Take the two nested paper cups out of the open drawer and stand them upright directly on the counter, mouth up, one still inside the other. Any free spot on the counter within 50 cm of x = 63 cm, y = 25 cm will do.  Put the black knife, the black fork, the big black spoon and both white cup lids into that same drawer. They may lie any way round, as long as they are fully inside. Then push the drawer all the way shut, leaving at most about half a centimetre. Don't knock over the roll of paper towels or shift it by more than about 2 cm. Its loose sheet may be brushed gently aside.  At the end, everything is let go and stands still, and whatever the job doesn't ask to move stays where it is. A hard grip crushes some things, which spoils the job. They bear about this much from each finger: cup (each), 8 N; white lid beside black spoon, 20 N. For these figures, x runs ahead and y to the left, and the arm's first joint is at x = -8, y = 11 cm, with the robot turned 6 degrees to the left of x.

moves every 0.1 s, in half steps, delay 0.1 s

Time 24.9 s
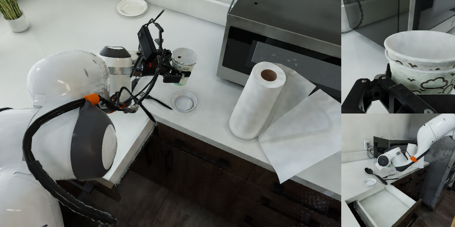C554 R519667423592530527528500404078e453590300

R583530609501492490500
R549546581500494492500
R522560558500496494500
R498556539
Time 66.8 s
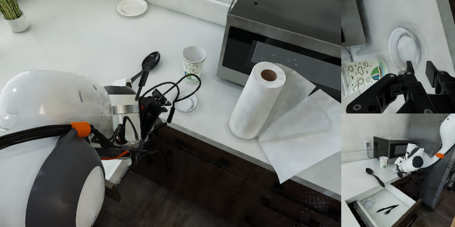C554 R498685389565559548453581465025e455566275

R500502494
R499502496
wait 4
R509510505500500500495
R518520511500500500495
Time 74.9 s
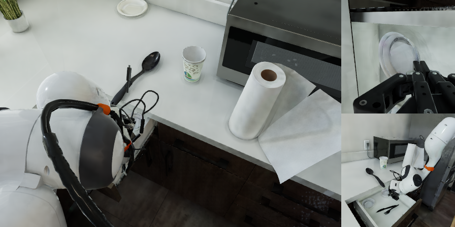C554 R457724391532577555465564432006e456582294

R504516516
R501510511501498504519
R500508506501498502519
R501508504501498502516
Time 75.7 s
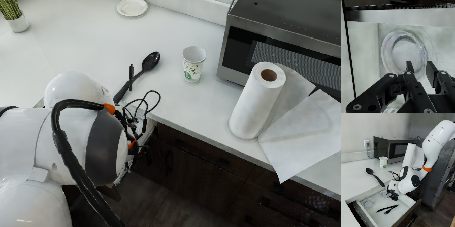C554 R458726394531577556464564432026e457585297

hold
hold
hold
hold
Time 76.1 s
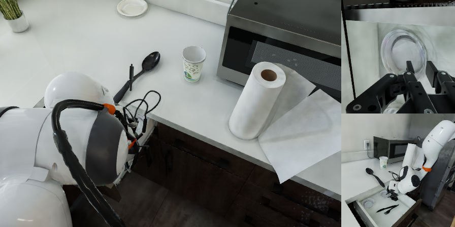C554 R458727394530577556464564432026e457585297

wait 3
R495490486
R490482477
R480460457
R474436441
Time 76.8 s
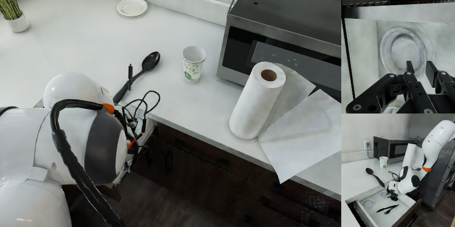C554 R457727393530577556464563432026e456584296

R471392430500504500500
R471356424500508500500
R483338446496524507524
R494366459496524507524
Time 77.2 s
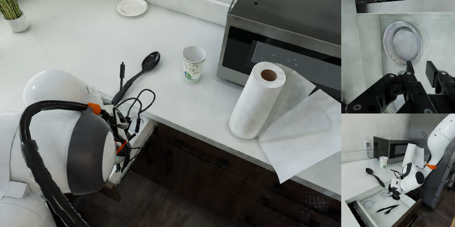C554 R452715389529578556460563433027e454577289

R504374476493534512521
R508414477491530510511
R513422497490542516500
R516444496490536514500
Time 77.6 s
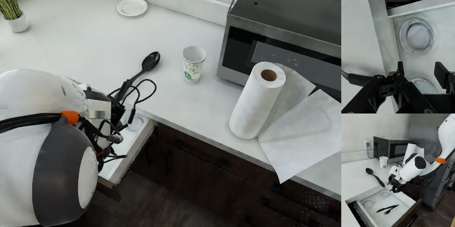C554 R451697390532580550445559441050e452568278

R521432516486552521500
R526434536485566527500
R529434555482580535500
R524448566483586539500
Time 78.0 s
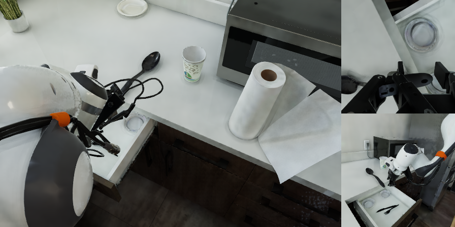C554 R454687394534586537422548459050e451567276

R518472573482586543500
R515498576481586547500
R513512582481590549500
R510520586483590549500
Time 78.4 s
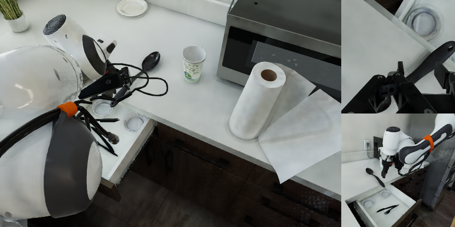C554 R458678404529594519404529498050e453571282

R506522586483588549500
R500520577484576545500
R496518567485566541500
R493516550487548532500
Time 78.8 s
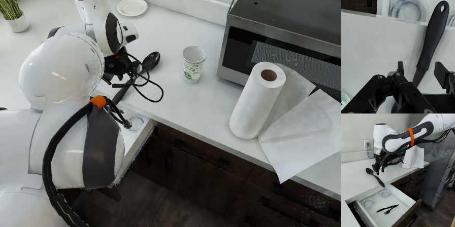C554 R462679415513599505409510539050e456583295

R489512534491534527500
R485510519493520519500
R482506506492510514500
R481504495493504512500
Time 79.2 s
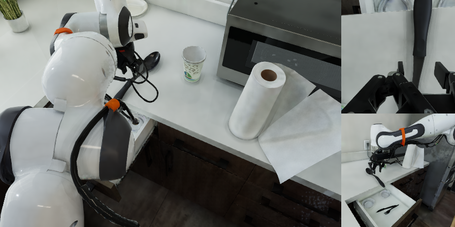C554 R463680422506600503416503555050e458592302

R480504490493502512500
R478504488493500511500
R479504486491500510500
R482504489494498509500
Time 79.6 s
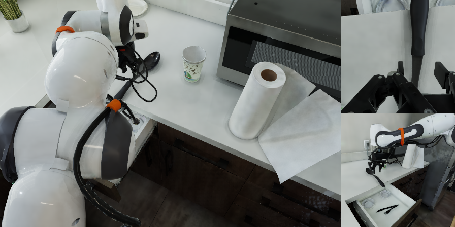C554 R462680422504600501417502556050e458593302

R489504493496498507500
R497502497
hold
R504500499
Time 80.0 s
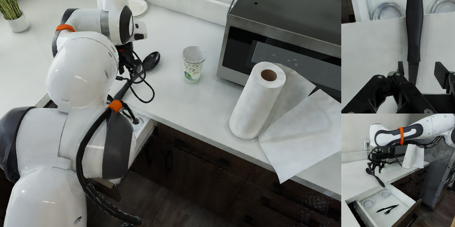C554 R460680421501600499418501557050e458594303

hold
hold
hold
hold
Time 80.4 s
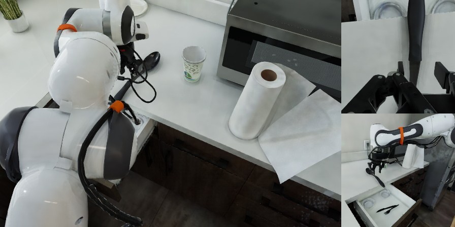C554 R461680421500600499417501556050e459594303

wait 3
R499512498
R497524497
R497542497501498498500
R495556497
R496560499
